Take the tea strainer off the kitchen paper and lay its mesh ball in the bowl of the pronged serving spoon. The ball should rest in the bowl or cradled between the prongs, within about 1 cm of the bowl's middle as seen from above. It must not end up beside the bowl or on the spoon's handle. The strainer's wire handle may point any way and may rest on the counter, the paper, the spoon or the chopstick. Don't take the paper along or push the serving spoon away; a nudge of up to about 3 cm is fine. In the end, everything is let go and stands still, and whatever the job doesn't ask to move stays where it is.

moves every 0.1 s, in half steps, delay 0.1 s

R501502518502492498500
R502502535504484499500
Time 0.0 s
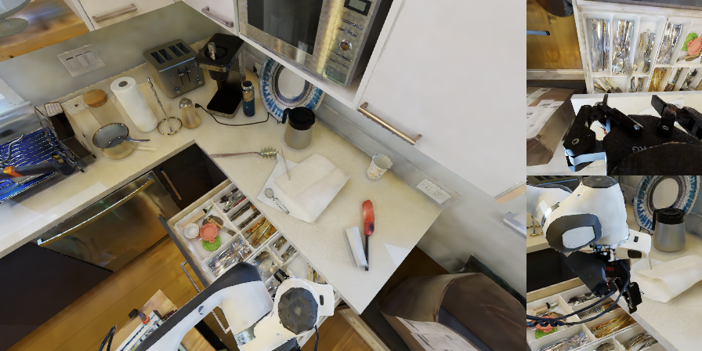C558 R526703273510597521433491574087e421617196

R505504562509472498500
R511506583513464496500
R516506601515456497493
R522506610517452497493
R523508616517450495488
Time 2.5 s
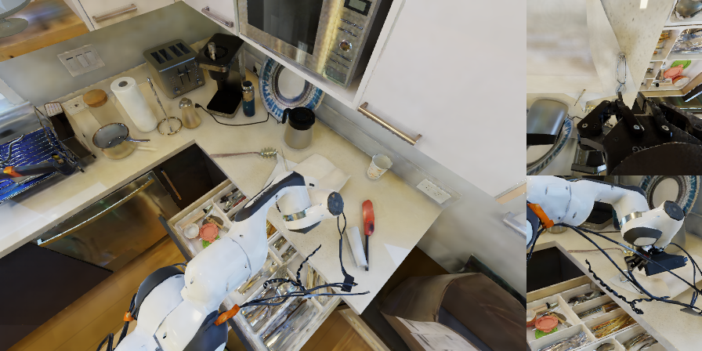C558 R521726363462581544422498437036e461642253

R499516540508490501500
R501502527508494501500
R505492519506496501500
R508486514506496501500
R508486512506498501500
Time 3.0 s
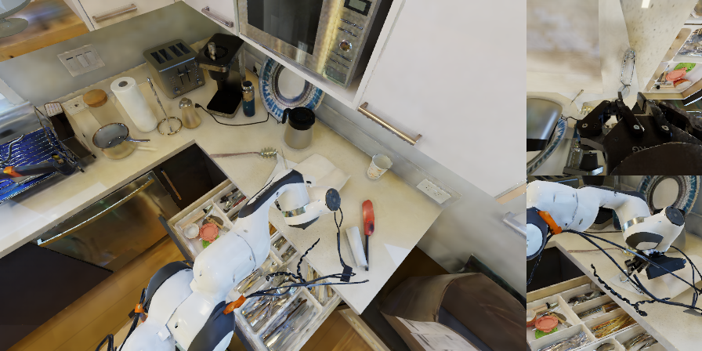C558 R520731367460581543425499434036e463647257

R506488509506498501500
R504490509506498503500
R505490507
R503494505
R502498502
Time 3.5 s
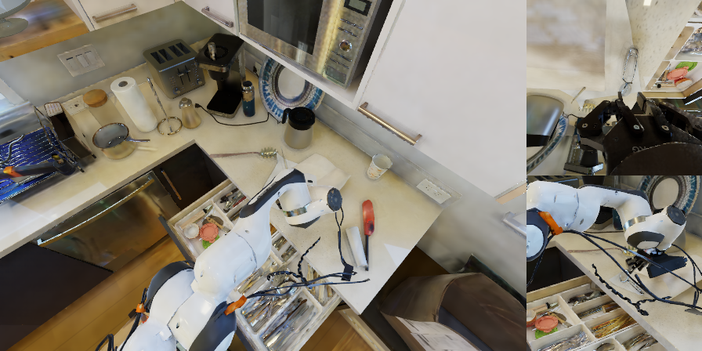C558 R521730368460580545425500433036e464647257

hold
hold
hold
hold
hold
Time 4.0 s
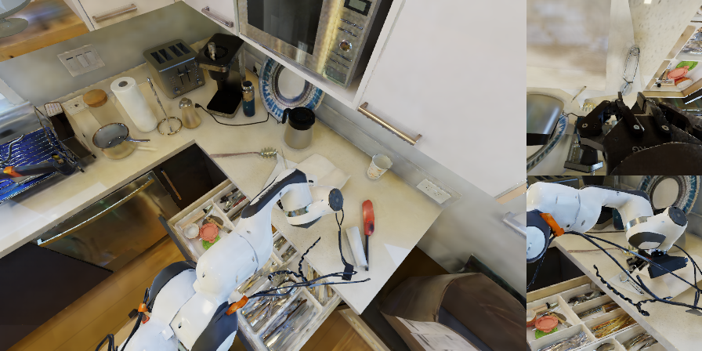C558 R521730369459579545426500433036e465648257

hold
R494522499
R488544500500502500500
R488542500
R490552498
R494552499501506496500
R496550499501506496500
R496542497501506496500
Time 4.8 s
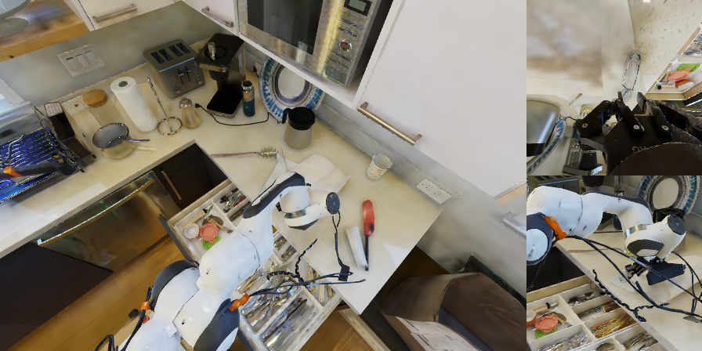C558 R519737369458578545426498433036e465650258

R496536497499504496500
R496530497
R498528498
R498528498
R498526498
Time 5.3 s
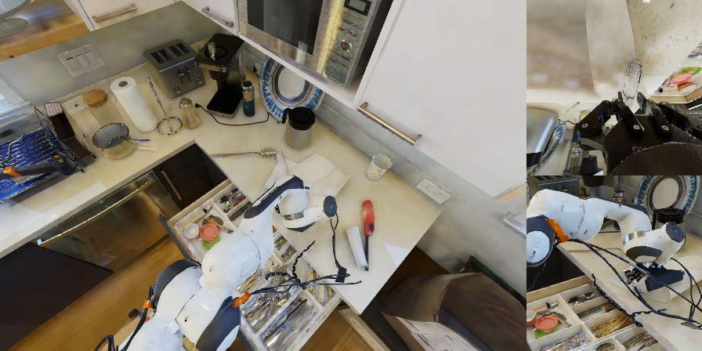C558 R519742369458579545425498433036e466651259

R498524498
R498522498
R498518498
R498514498
R498510498
